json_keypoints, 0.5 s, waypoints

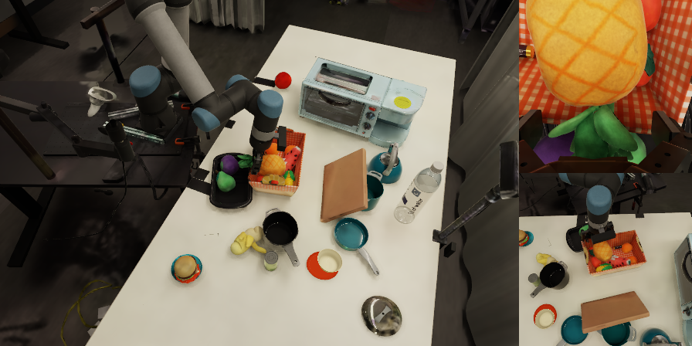R 474 -90 114, -16 -8 -98, 33 -94 3, 85. Camera 773 -769 1056, -23 55 -80, 92 38 0
{"arm": {"points": [492.4, -80.1, 231.9, 456.3, -40.6, 112.4, 491.1, -139.5, 115.2]}}

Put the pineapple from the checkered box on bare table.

{"arm": {"points": [492.6, -80.2, 233.5, 469.4, -78.3, 115.1, 477.8, -102.1, 115.8]}}
